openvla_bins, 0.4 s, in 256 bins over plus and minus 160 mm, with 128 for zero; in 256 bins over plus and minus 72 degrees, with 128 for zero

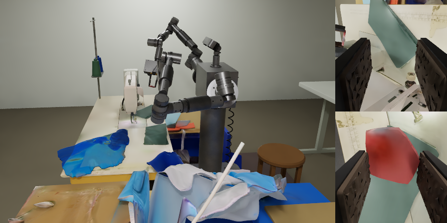R -102 -178 1979, -18 98 -12, -98 -18 6, 34. L -42 -152 1752, -8 43 90, 8 90 -43, 31. Camera 951, 0 -94 -34

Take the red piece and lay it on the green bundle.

162 158 33 103 112 111 100 128 128 128 128 128 128 97
